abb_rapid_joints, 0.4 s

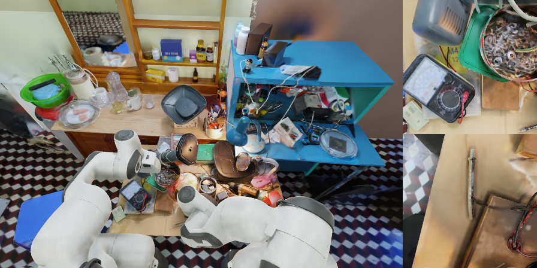R joints 31 -15 26 -168 1 152 -6, 197 -1 151, 6 -10 -99, 96 29 3, 30. L joints 0 -37 -1 -159 0 121 45, 325 258 307, -2 1 -100, -1 -100 -1, 78. Camera -112 -23 1149, 63 0 -78, 2 -100 2
T_ROB_R: MoveAbsJ [31.2,-15.1,26.4,-168.1,1.0,151.7,-6.0], vmax, fine, tool0;
T_ROB_R: g_MoveTo 29.5;
T_ROB_L: MoveAbsJ [0.4,-37.5,-0.9,-159.3,0.0,120.5,45.3], vmax, fine, tool0;
T_ROB_L: g_MoveTo 78.0;

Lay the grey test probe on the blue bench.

T_ROB_R: MoveAbsJ [29.0,-2.8,28.8,-162.6,-7.9,155.9,3.1], vmax, fine, tool0;
T_ROB_R: g_MoveTo 30.2;
